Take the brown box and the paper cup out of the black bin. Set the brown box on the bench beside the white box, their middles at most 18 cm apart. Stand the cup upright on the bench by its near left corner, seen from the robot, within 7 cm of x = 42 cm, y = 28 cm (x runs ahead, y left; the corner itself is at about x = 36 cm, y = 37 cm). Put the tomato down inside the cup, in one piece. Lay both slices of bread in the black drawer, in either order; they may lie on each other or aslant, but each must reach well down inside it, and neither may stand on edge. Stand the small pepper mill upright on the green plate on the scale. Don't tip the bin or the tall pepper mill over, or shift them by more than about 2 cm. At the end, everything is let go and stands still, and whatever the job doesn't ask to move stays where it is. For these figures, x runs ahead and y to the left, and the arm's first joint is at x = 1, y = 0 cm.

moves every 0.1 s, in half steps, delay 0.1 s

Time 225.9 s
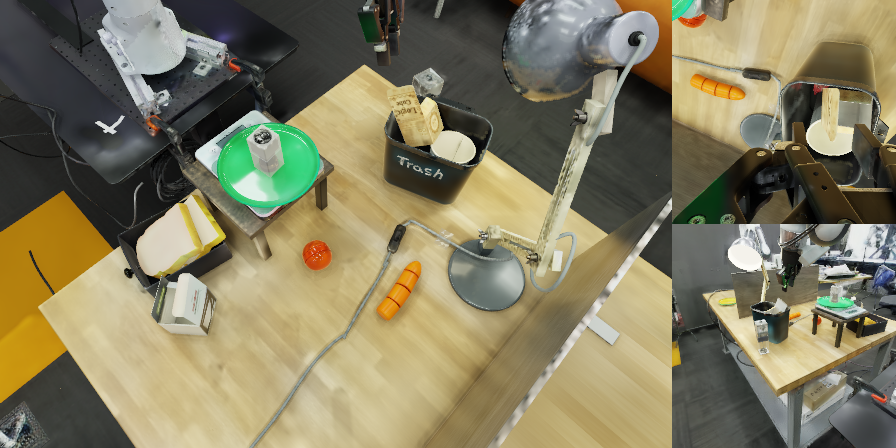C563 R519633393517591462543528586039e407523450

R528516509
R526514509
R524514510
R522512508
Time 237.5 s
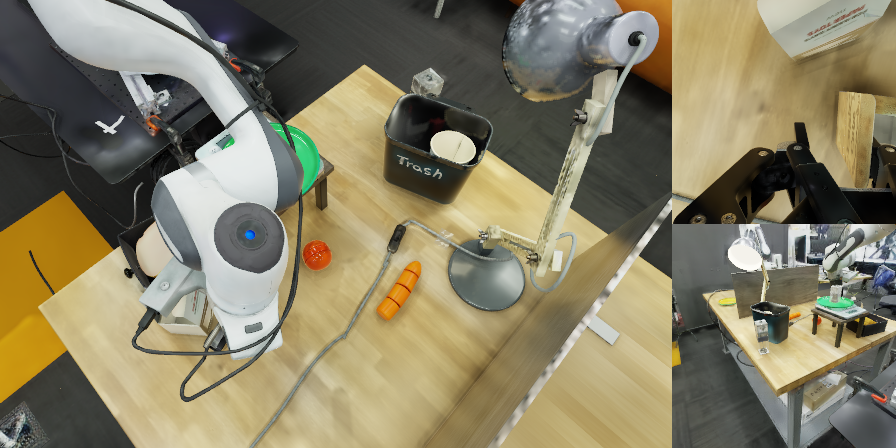C563 R454680291474597500544512589037e414570387

hold
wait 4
R502498510502500500510
R508496516502500500510
R518458520502500500508
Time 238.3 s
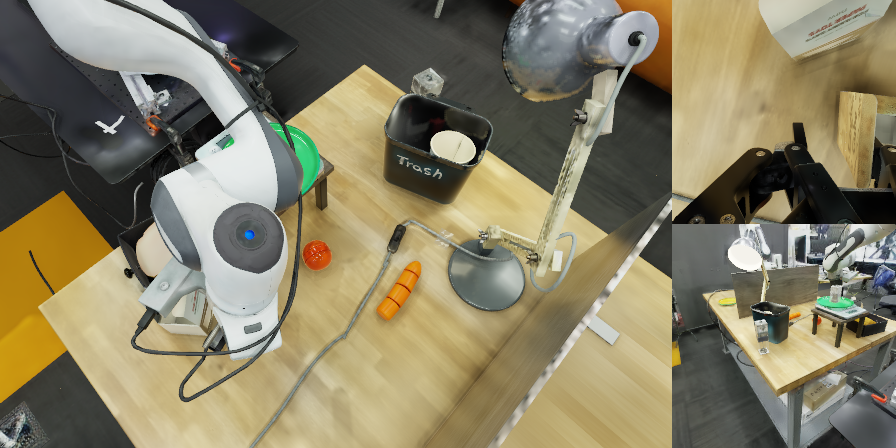C563 R454680291475597500545512589044e414570387

R528420521
R539392529
R545378539504498500500
R555398557508484494500
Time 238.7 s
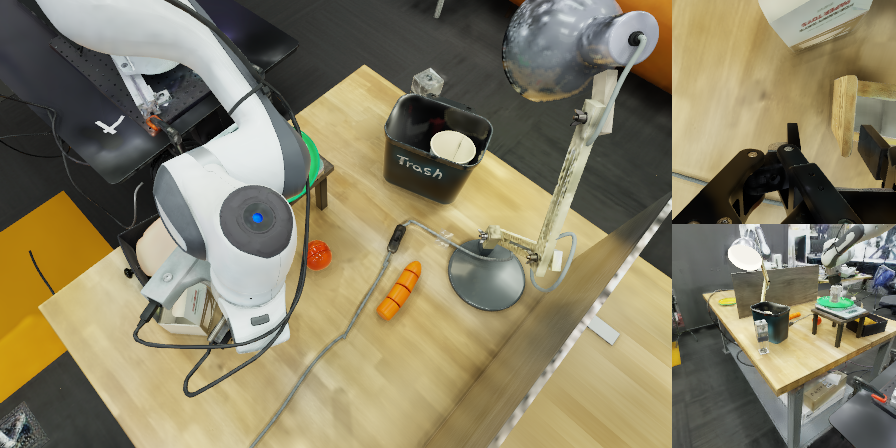C563 R458672291475597498544513589048e415567389

R561426573512472488500
R545458571514472488500
R542474579514468488500
R546480581514464484500
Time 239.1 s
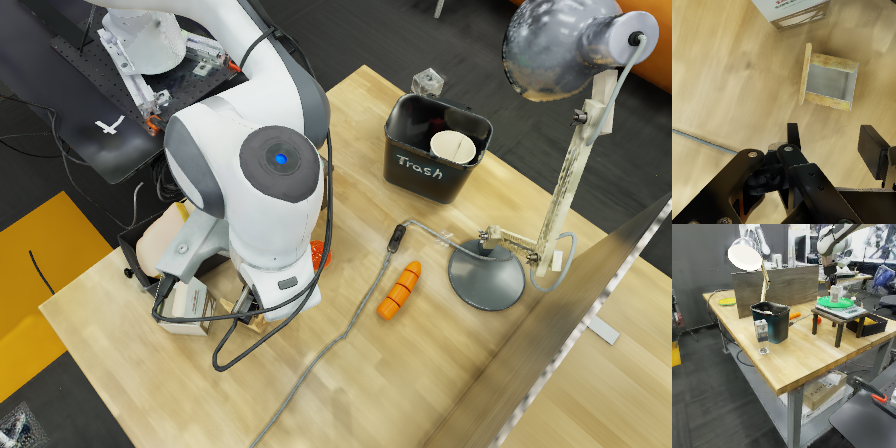C563 R468661297479598497535511593048e416560393

R541482573512466484500
R546478577512464482500
R550474581512460482500
R542476575512464484500
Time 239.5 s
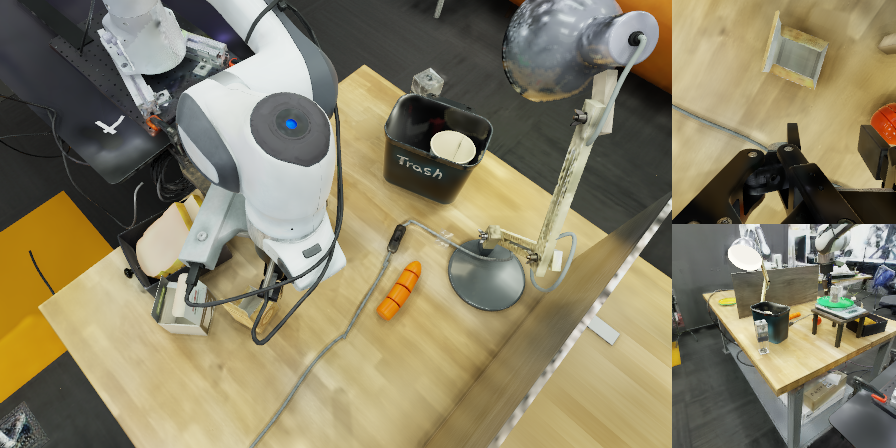C563 R476659305486599498520505598048e414555396

R546476579512464484495
R550476583512462482495
R544478575510464484500
R548478579510464484500
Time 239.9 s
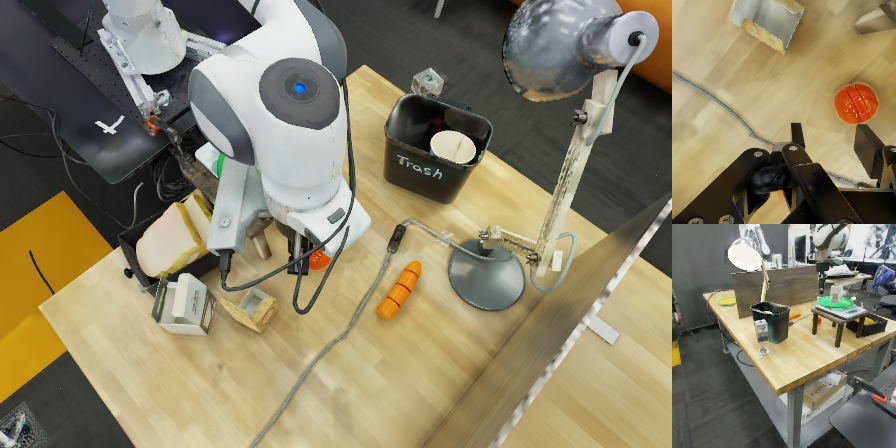C563 R484656313493600500503501600042e413551399

R550478581510462482500
R548480577510464484500
R550482581510462482500
R552482583510460482500
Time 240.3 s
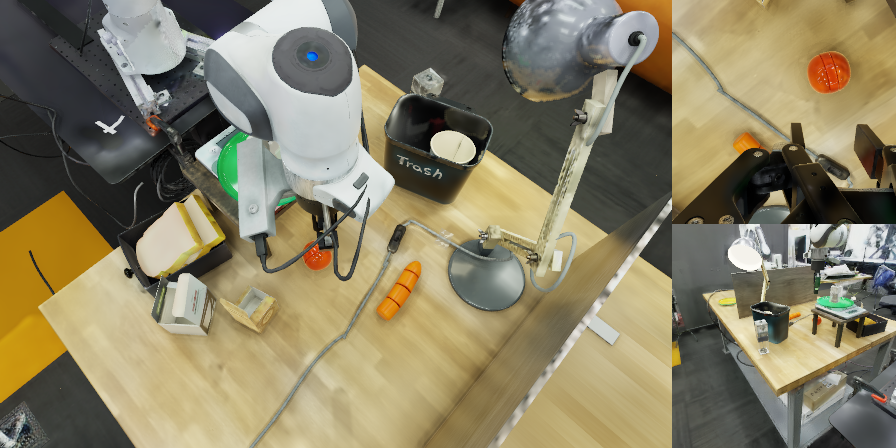C563 R493654322500600502486498599042e412549401

R541484571510464484500
R543484573510462484500
R548484575510460482500
R539486565510466484500
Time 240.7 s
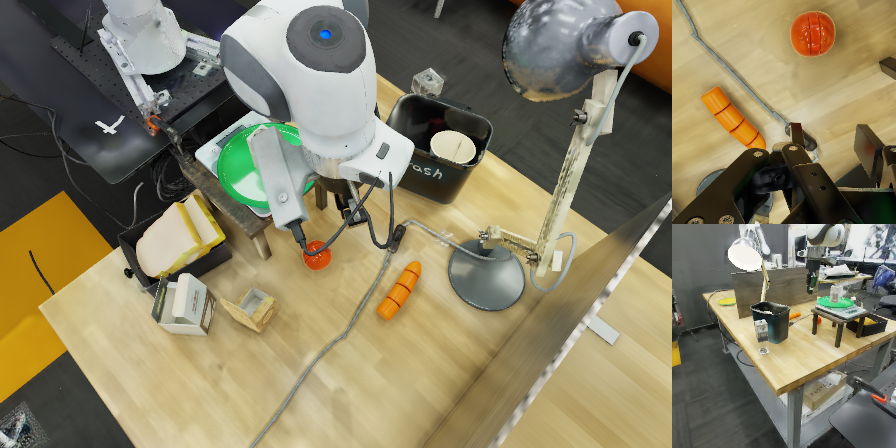C563 R502653331507600507468496595042e412547402

R543488571510464482500
R549488573510460482500
R543490567508464482500
R549492571510464482500
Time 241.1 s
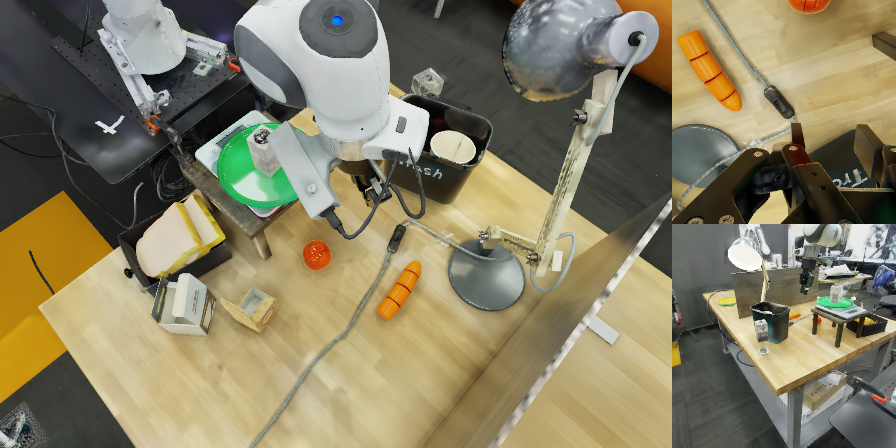C563 R509651340512599511452496588042e412547402

R555496573510462480500
R549498565510466482500
R557498569510462482500
R561498573512460480500
